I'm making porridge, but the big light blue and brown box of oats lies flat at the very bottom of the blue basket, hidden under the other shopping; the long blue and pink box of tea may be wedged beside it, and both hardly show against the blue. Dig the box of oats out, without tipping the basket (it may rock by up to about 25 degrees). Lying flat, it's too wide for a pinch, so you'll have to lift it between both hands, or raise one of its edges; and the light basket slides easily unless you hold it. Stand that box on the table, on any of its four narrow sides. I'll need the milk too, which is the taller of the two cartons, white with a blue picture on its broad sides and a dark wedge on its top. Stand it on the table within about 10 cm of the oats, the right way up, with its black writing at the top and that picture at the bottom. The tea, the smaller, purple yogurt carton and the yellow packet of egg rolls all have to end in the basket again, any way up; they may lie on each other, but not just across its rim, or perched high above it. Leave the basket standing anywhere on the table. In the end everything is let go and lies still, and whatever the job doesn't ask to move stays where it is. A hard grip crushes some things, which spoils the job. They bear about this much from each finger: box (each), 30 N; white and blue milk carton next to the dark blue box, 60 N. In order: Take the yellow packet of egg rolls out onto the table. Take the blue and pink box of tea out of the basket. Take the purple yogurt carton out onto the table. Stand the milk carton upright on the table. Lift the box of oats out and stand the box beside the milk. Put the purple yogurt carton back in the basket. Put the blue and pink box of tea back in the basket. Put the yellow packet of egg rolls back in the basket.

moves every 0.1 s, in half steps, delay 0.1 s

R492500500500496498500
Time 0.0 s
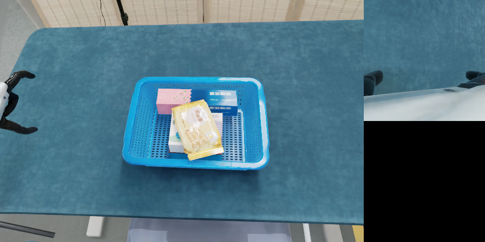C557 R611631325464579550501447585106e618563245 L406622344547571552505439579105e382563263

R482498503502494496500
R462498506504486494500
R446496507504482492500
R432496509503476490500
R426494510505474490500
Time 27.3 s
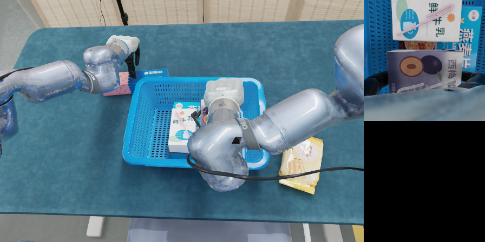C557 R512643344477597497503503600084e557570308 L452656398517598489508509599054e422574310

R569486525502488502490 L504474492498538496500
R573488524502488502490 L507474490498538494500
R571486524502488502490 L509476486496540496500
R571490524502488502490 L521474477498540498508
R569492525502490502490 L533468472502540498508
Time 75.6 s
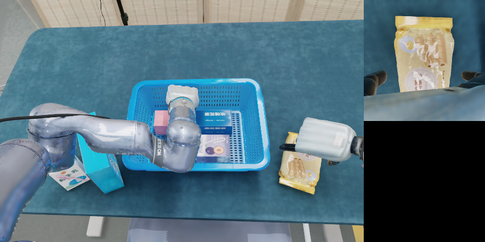C557 R563662326499600503407498535098e608593243 L491665358516598488506511599054e441592307

L502482502
L502484500e505474516
L502484498e505470518
L500482500
L500484500
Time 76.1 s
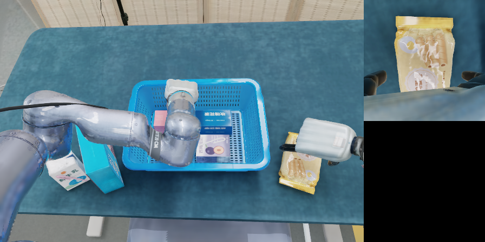C557 R563662326499600502407498536098e608593243 L491660358516598488506511599054e441588309

L500484500
L502484502
L502488500
L502492500
Le504488506
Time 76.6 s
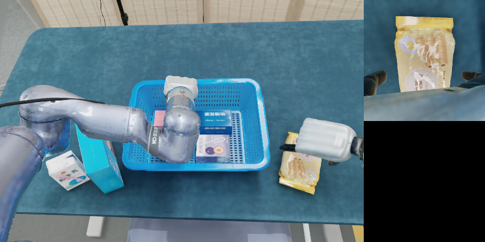C557 R563662326499600502407498536098e608593243 L491657358516598489505511599054e441586310

hold
hold
hold
hold
hold
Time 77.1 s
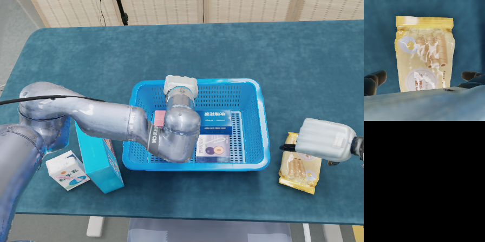C557 R563662326499600502407498536098e608593243 L491657358516598489505511599054e441585311

hold
hold
hold
R500508500
R500518500
R498530502498496500500
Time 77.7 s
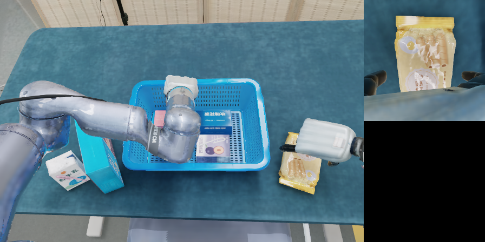C557 R563664326499600503407498536098e607594244 L491657358516598489505511599054e441585311

R494538502498494500500
R492532502
R494524500500496502500
R498512500500498502460
R496502502500500502460
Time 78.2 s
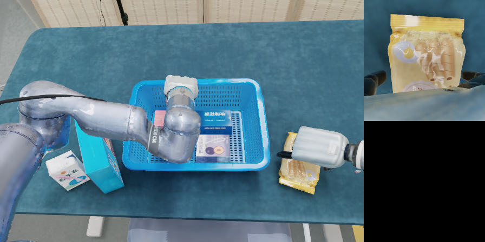C557 R563671326499600502405499533081e605598247 L491657358516598489505511599054e441585311

R496496504500500500460
R498496502500500500460
R498496502502500500460
R500498502502500500460
R500478502
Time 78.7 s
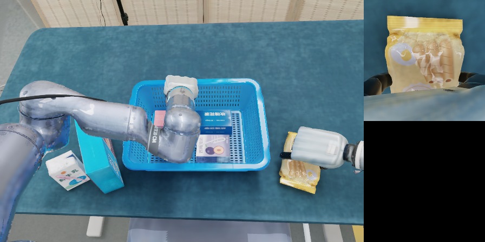C557 R563670326499600502405498532070e606596247 L491657358516598489505511599054e441585311

R500458502
R502450502
R504452502
R502470502
R502488502
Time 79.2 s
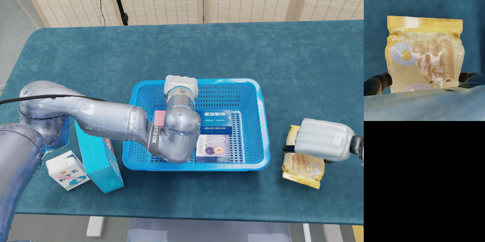C557 R563661326499600502405498532070e608593245 L491657358516598489505511599054e441584311

hold
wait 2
R498492502500498500490 L494496500
R496484502498494500490 L486492499
R488466507498488502490 L468480498
R483450511500484502490 L452472498
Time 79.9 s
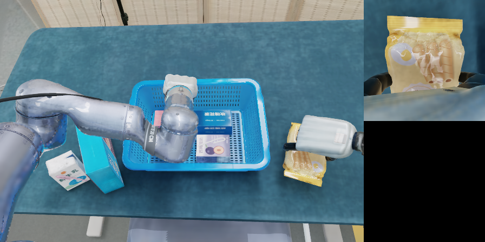C557 R561656327498600501404498528070e610589249 L489654357516598488507511599054e436582311

R479438515500482502490 L440466499
R477434515500478502490 L436462497502496502500
R471438517500480502490 L436462501
R467446518500482502490 L436464505
R455460520500486500490 L435470513500498500519
